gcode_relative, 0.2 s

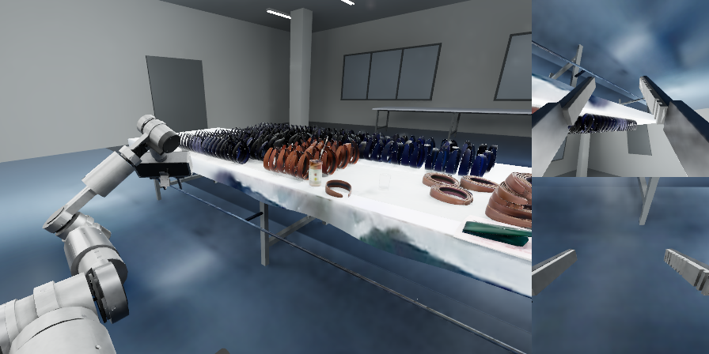R 656 -397 -271, 75 -1 -66, 1 -100 3, 92. L 437 873 133, 34 55 -76, -82 57 4, 47. Base. Head 47 19. Camera 111 35 437, 64 70 -31, 73 -68 -2

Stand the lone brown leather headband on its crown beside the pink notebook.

T2 G91 G1 X0.0 Y0.0 Z0.0 A0.0 B0.0 C0.0 S46.1
M100 (base) 10.4 -0.7 -1.1
